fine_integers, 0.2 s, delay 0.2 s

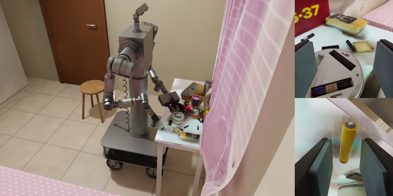R 263 -268 20, 37 29 -88, -60 80 1, 24. L 342 -133 99, 58 -75 -33, -79 -61 0, 50. Base. Camera 463 -1510 1138, -20 80 -56, 97 24 0
26302,-26757,2034,-8401,25325,2206,2379,34207,-13321,9874,19838,-9721,14096,4985,0,0,0

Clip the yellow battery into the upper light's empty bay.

26385,-26826,1772,-8355,25316,2195,2271,34205,-13301,9850,19854,-9745,14078,5041,-3,-13,-2
